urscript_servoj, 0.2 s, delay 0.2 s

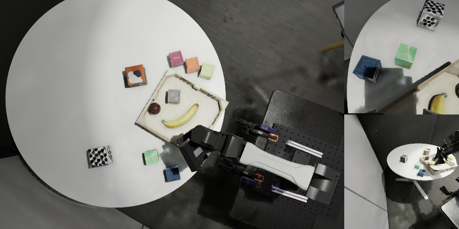R joints -1 111 83 -25 -31 -42, 474 55 128, 53 51 -68, 75 -65 9, 73. Camera 551 -2 1073, 3 -4 -100, -93 -36 -1
servoj([-0.0189, 1.9314, 1.4430, -0.4335, -0.5489, -0.7297])
rq_move(2)

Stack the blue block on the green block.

servoj([0.2607, 1.8453, 1.2067, -0.1900, -0.2439, -0.2478])
rq_move(0)
